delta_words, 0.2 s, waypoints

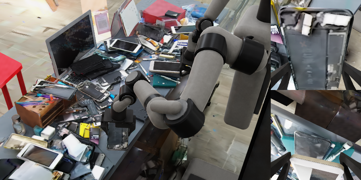R 219 932 1254, -25 93 26, -12 23 -97, 76. L -63 921 842, -5 100 -1, 100 5 -2, 76. Camera 1002, 0 65 76, 100 0 0

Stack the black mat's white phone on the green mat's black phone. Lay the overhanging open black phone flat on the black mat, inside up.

R right 21 down 7 away 27 ccw 1 tipright 1 close 18 L right 0 close 18
